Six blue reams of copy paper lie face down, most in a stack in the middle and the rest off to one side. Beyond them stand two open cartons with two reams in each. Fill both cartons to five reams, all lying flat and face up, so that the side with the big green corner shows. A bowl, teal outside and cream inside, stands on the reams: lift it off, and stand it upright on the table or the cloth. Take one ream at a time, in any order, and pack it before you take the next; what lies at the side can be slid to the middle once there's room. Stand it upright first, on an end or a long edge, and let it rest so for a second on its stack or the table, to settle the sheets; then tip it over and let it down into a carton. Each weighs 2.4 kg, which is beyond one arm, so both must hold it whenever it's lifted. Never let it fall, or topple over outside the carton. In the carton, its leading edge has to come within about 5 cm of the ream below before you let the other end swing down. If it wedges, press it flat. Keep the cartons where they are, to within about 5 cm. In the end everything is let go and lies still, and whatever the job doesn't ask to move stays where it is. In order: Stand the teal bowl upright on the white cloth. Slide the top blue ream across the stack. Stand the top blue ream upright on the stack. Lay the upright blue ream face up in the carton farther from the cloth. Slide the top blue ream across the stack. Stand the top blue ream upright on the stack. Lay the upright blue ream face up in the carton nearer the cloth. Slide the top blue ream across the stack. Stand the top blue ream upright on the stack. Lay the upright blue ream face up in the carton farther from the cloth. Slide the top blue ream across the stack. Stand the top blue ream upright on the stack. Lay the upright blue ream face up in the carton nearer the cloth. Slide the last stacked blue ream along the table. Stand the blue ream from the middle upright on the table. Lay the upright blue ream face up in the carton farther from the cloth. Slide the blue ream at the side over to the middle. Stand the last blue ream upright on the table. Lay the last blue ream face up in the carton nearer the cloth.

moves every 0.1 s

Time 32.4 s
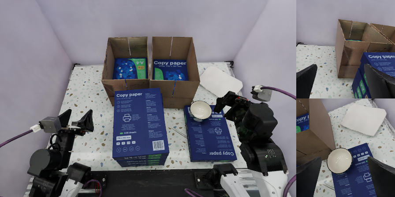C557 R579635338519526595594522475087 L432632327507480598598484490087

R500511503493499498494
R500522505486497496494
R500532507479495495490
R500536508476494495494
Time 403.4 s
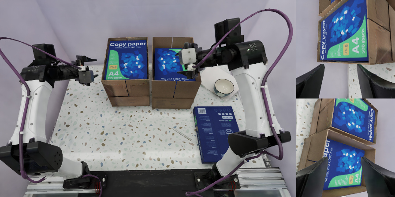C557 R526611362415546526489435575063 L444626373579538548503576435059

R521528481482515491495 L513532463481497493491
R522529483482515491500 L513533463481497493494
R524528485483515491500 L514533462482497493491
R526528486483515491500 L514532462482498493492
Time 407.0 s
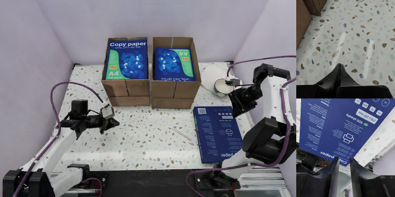C557 R599669337480597509591515539022 L462679333586544528531500405000

R534533489486513494500
R536537487486514494493
R537538486486514493493
R535535486486513493495
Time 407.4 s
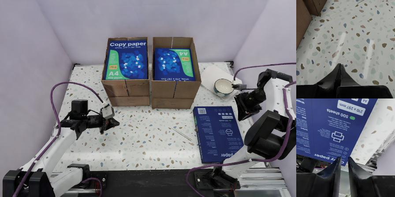C557 R608677335484599504596514523015 L462679333586544528531500405000

R536538486486514493500
R536540486486514493500
R535540485487513494500
R529540486487510495495
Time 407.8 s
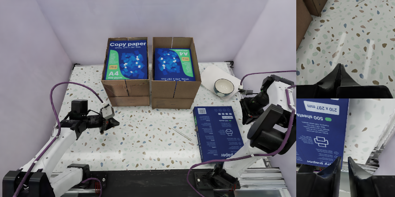C557 R617686334488599499599512507015 L462679333586543528531500405000

R521537487488507496495
R514534489488504498500
R510530489489502499500
R509524489490501499500
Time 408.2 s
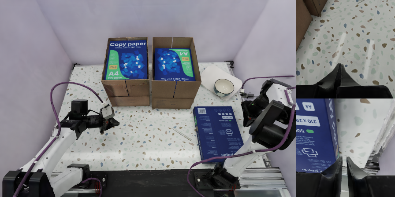C557 R621693334490599496599511501011 L462679333586543528531500405000

R506521488491500499500
R504519488491499499500
R502520488490499500500
R502520488490498501500
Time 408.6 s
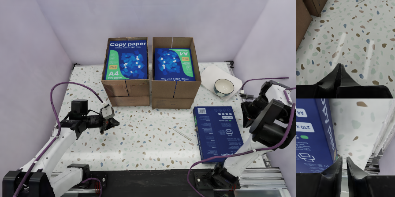C557 R622696334490599495599510500011 L462679333586543528531500405000

R501521487489498501500
R501520487490498501500
R500517487490498500500
R500514487491498500500
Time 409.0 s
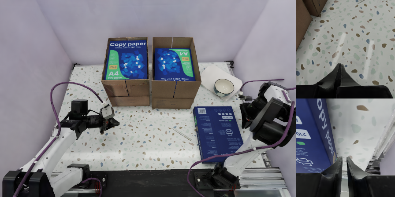C557 R622699334489599494599511500011 L462679333586543528531500405000

R501511488491498500500
R501510488491498500500
R500510488491498500500
R500510488492498500500
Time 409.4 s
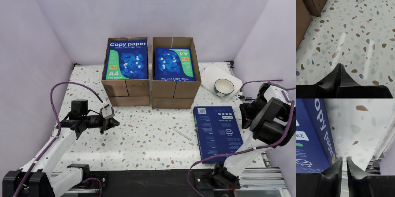C557 R622700334489599492599511499011 L462679333586543528531500405000

R500508489493498500500
R499505491494498500500
R499501494496498500500
R499500496
